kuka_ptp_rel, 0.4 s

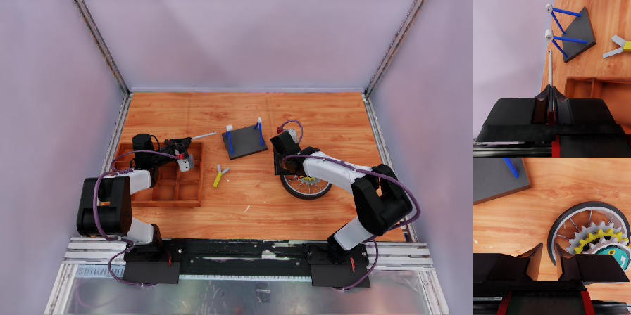R joints 34 89 51 -22 16 25, 297 -140 52, 55 4 -84, 8 -100 0, 29. L joints 3 83 27 35 54 78, 368 210 132, 60 -77 -21, -50 -16 -85, 8. Camera -181 8 936, 51 3 -86, 2 -100 -2

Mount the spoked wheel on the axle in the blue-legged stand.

R: PTP_REL {A1 -0.02, A2 3.08, A3 3.19, A4 -2.66, A5 3.82, A6 7.18}
R: GRIP(30.5)
L: PTP_REL {A1 0.03, A2 0.37, A3 0.02, A4 0.36, A5 0.23, A6 0.08}
L: GRIP(0.0)
